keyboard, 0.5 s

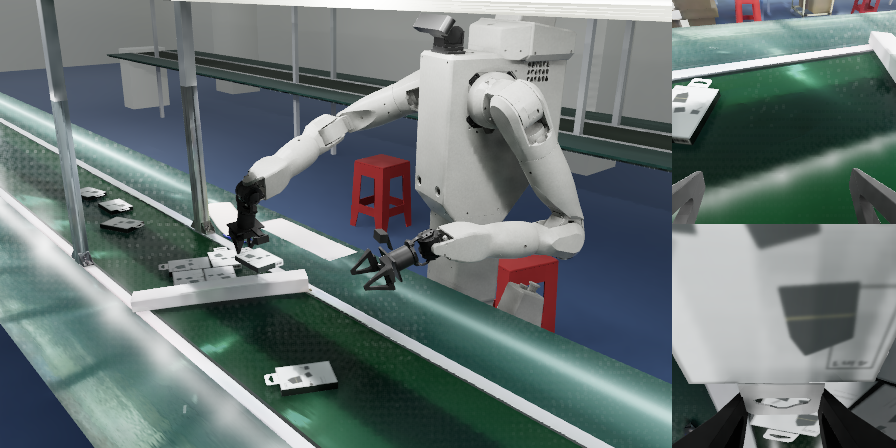R -297 808 1983, -13 97 19, -77 2 -63, 43. L 66 728 1579, -89 34 -30, -33 -2 94, 89. Camera 879, 0 34 94, 100 0 0

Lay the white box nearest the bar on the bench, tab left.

R> a4 r8 x3
